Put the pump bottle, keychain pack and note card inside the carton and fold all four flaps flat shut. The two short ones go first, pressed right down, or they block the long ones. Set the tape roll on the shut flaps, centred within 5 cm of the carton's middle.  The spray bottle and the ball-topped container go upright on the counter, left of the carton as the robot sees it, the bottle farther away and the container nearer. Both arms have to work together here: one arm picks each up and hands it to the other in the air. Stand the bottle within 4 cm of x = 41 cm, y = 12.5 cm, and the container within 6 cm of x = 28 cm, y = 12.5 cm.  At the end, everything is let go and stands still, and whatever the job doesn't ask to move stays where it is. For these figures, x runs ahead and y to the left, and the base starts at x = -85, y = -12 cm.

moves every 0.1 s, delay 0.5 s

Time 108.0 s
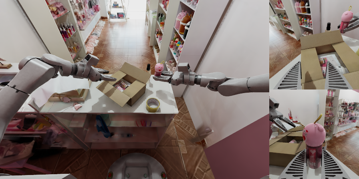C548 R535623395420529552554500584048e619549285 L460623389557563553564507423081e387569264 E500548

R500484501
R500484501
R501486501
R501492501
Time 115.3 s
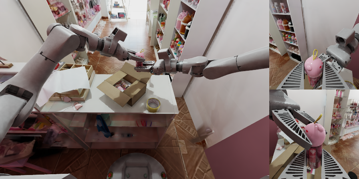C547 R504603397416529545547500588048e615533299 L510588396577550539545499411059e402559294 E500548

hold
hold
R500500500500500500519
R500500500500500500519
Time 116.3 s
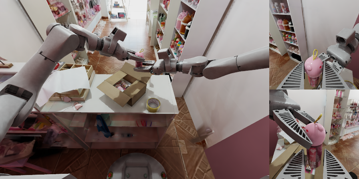C547 R504603397416529545547500588064e615533299 L510588396577550539545499411059e401559294 E500548

R511500495
R513501492
R512500492
R511500492
R510499493
R509499494
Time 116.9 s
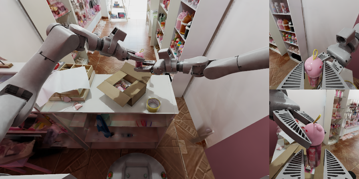C547 R506603397416529546548500588066e616533298 L510588396577551539545499411059e401559294 E500548

R508499494
R505500495
R507497494
R509494493
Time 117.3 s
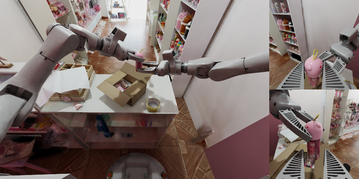C547 R510603395416529546548500588066e619532295 L510588396577551539545499411059e401559294 E500548

R509493494
R509494494500500500491
R510494493500500500491
R509495494500499500483
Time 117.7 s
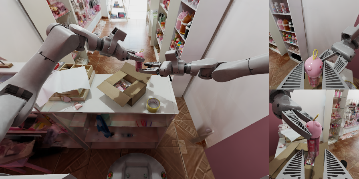C547 R513603393416529546548500588066e621531293 L510588396577551539545499411059e401559294 E500548

R505498496500499500483
R502501498500500499483
R501502498500500499483
R500502498500500499483
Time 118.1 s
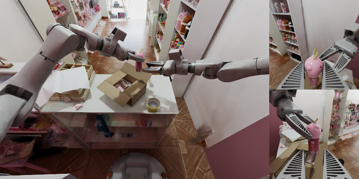C547 R517600391416529546548500588059e623530290 L510588396577551539545499411059e401559294 E500548

R500502498500500500483
R501502499500500500486
R500502499500500500490
hold
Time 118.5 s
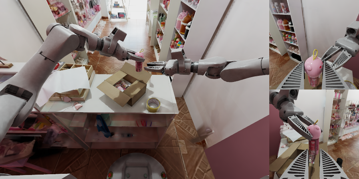C547 R519598390416529546548500588027e624529288 L510588396577551539545499411059e401559294 E500548

hold
hold
hold
hold
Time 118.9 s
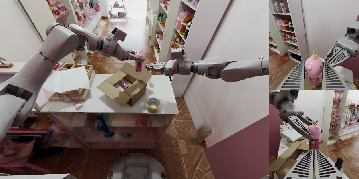C547 R519598390416529546548500588002e624529288 L510588396577551539545499411059e401559294 E500548

L483505506499497499490e495501494
L438517517498492497490e482503476
L380533524497485497490e468501454
L340543517497481499490e461494441
L394534504497488501490e476494461
L399528492498491504490e480488464
L389513487501491505490e479482462
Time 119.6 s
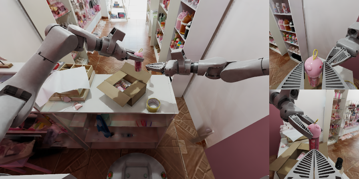C547 R519599390416529546548500588000e624529288 L505588398577549540547498412059e399559291 E500548

L403512488501492506490e483482467
L458513489499497504490e493491485
L489506496
L498501499
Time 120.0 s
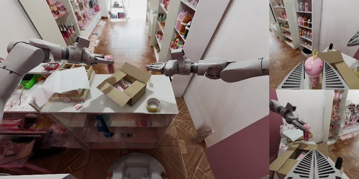C548 R517601388416529546548500588000e622532286 L452601401569548554563495423059e386559271 E500548

hold
L498500500
L497500501
L498500501
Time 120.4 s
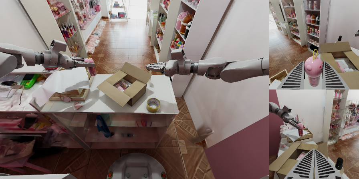C548 R517601388416529546548500588000e622532285 L428603399563551559569499428059e381555263 E500548

hold
L499506501
L499512500
L499516500
L499518500
L500518500
L500518500
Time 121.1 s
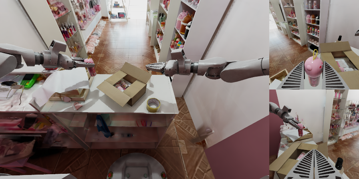C548 R517601388416529546548500588000e622532285 L428604398563551559569499428059e381556263 E500548

L500516500
L499515500
L499516500
L499518500
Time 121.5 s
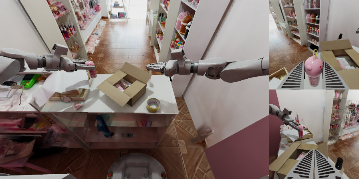C548 R517601388416529546548500588000e622532285 L428609398563551559569500427059e382557263 E500548

L500518500
L500518500
L500518500
L500515500
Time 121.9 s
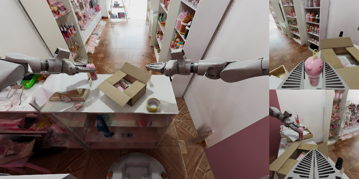C548 R517601388416529546548500588000e622532285 L428614398563551559569500428059e383559263 E500548

L500515500
L499516500
L499517500
L500517500
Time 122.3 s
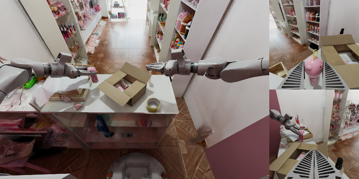C548 R517601388416529546548500588000e622532285 L428620399563551559569500428059e384562264 E500548

L501516500
L501516500
L501513500
L501510500
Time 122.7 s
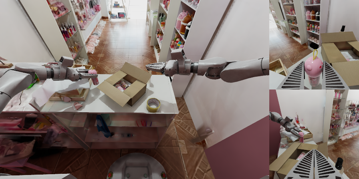C548 R517601388416529546548500588000e622532285 L428626398562551559569499428059e385564265 E500548

L501507500
L500506500
L500505500
L501504500500500500529
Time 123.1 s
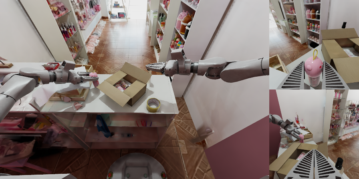C548 R517601388416529546548500588000e622532285 L428632398562551559569499428059e386566266 E500548

L502502500500501500529
L501502499500501500520
hold
L501502499
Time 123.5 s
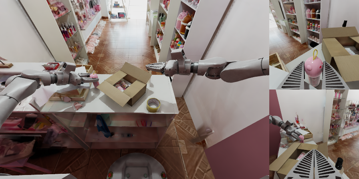C548 R517601388416529546548500588000e622532285 L428634399562551560569500428059e387567266 E500548

L501502499
hold
L497497496
L493494493
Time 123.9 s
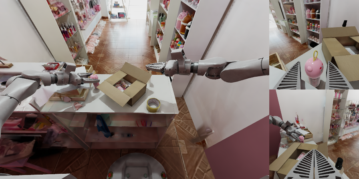C548 R517601388416529546548500588000e622532285 L428635399563551559569500428085e387567267 E500548

L491492490
L491493489
L493495491
L494495491
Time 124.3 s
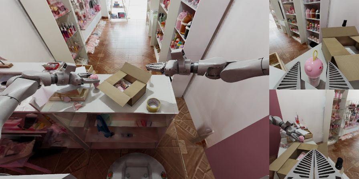C548 R517601388416529546548500588000e622532285 L428635398563551559569500427085e387567266 E500548

L493493490
L492493489
L492493489
L494495491
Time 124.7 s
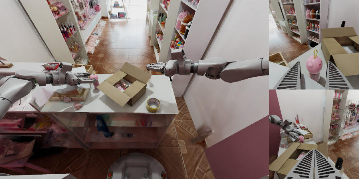C548 R517601388416529546548500588000e622532285 L424632395562551559569500427085e385565263 E500548

L494495491
L493493491
L492492490
L495495493
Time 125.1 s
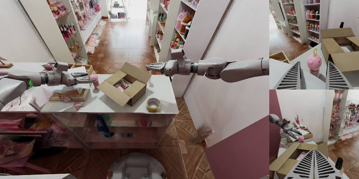C548 R517601388416529546548500588000e622532285 L421629392562551559569500427085e383563260 E500548

L497493494499500499491
L497488495500500499491
L496487494500500500483
L497488493499500500483
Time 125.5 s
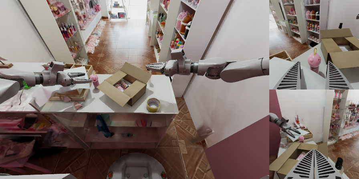C548 R517601388416529546548500588000e622532285 L418627389562551559569500428085e382561257 E500548

L497490494499500500483
L497489494500500500483
L498487494500500499483
L498488494499500499483
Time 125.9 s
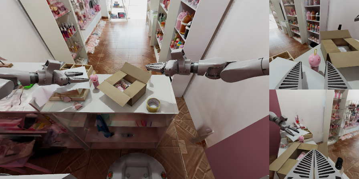C548 R517601388416529546548500588000e622532285 L416623387562550560569500428072e381559255 E500548

L498488495499500499483
L497486495500500500483
L498487495500501500485
L500494496499501500488
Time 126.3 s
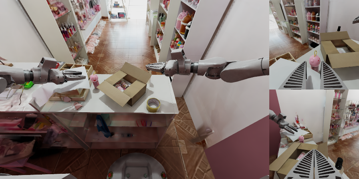C548 R517601388416529546548500588000e622532285 L414618386562551560569501428042e379556253 E500548

L501497498499500499492
L501498499
L501499500
L501499500
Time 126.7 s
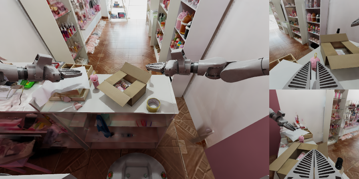C548 R517601388416529546548500588000e622532285 L412613384562551560569500428013e378554251 E500548

L501498500
hold
hold
hold
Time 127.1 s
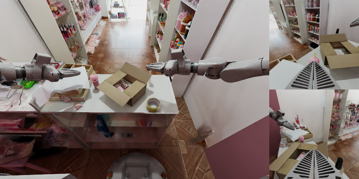C548 R517601388416529546548500588000e622532285 L412612383562551559569500428000e378553250 E500548

hold
R513514502499497494500e499499502
R544542505496493482500e496499506
R575560509493492474500e495499508
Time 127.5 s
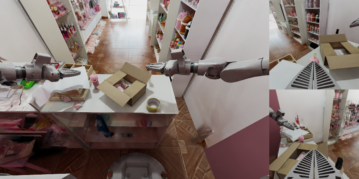C548 R517601388416529546548500588000e622532286 L412612383563551559569499428000e378553251 E500548

R572548509493495478500e495500507
R537521506497499489500e497500504
R509505502
hold
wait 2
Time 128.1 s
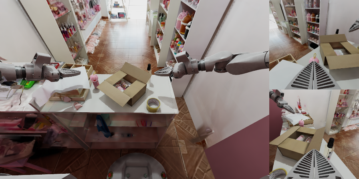C548 R536618389422551536539495592000e621531287 L412611383563551559569499428000e378553251 E500548

L506508496500502501500e500502499
L522528485501507502500e502508498
L543552469501513503500e504515497
L559565453501517502500e505519495
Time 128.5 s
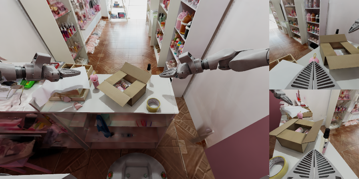C548 R541621390425556535539494592000e621531288 L412611383563551559569499428000e378553251 E500548

L564562445502519500500e506520494
L557551446503517499500e505518494
L538530462502511499500e504512495
L516513482501505500500e502505496
L505504495
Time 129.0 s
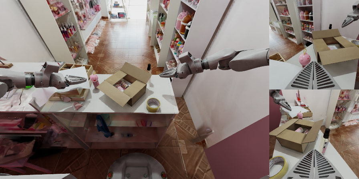C548 R541621390425556535539494592000e621531288 L424625375568552552560501420000e379556250 E500548

L502502498
L501503499
L501502499
L501502499
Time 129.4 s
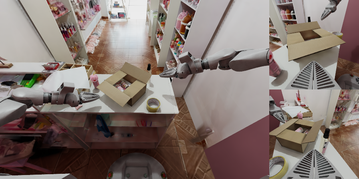C548 R541621390425556535539494592000e621531288 L442641358578550539544503410000e381562248 E500548

hold
hold
R496503501 L506503502
R493506503 L510506505
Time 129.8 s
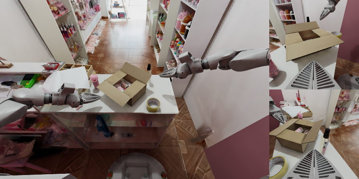C548 R541621390425556535539494592000e621531288 L442642357578550539543503410000e381562248 E500548

R490509503 L512505508
R490507505 L511504510
R490507505 L511505509
R489507505 L511505509
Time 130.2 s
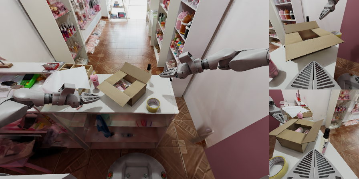C548 R541621390425556535539494592000e620532288 L443642357578550538542503409000e381563248 E500548

R489507504 L511505510
R490506504 L510505509
R490506505 L510504509
R490506505 L510505509
